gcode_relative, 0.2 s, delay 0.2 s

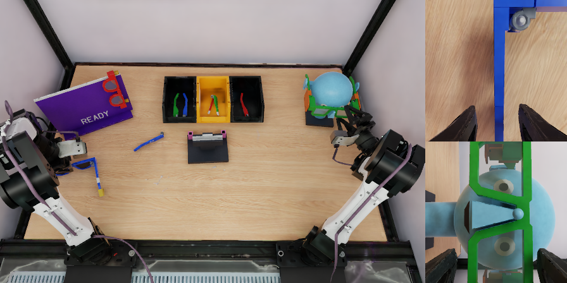R 421 -448 131, 91 42 0, 0 0 100, 66. L 270 450 51, 6 -17 -98, -95 -33 0, 35. Camera -164 -6 964, 50 -1 -87, 0 -100 1

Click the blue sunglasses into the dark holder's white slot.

T1 G91 G1 X-14.2 Y-6.1 Z0.0 A-0.1 B-0.1 C0.2 S65.9
T2 G91 G1 X0.2 Y-0.4 Z-1.7 A-0.1 B0.2 C0.1 S36.0
